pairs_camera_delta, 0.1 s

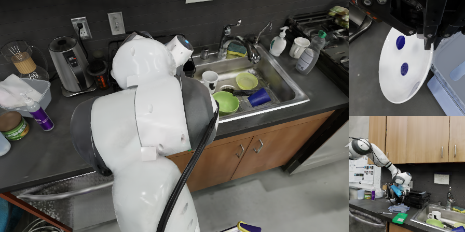R -152 -65 943, -55 50 66, 83 27 49, 4. Camera 927, 1 -61 -79

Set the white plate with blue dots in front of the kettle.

position x=-12 y=+7 z=+1 rotation rx=+0.0 ry=-0.6 rz=+1.2 grip=-4
